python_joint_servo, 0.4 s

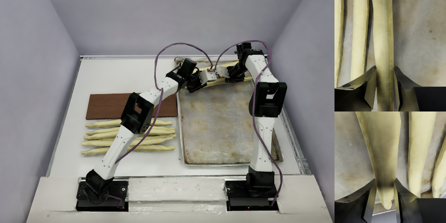R joints -3 147 135 -63 -9 -100, 563 -334 38, 25 15 -96, 95 13 27, 28. L joints -37 154 135 -21 20 36, 515 -132 45, 36 -71 -60, -93 -24 -27, 27. Camera -109 45 859, 50 -1 -87, -1 -100 1
right.servo_j([-0.052, 2.569, 2.361, -1.105, -0.165, -1.749])
right.gripper.move(0.028)
left.servo_j([-0.650, 2.681, 2.356, -0.369, 0.358, 0.630])
left.gripper.move(0.027)

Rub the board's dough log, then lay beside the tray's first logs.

right.servo_j([-0.062, 2.576, 2.313, -1.053, -0.175, -1.757])
right.gripper.move(0.025)
left.servo_j([-0.652, 2.717, 2.334, -0.294, 0.361, 0.604])
left.gripper.move(0.024)
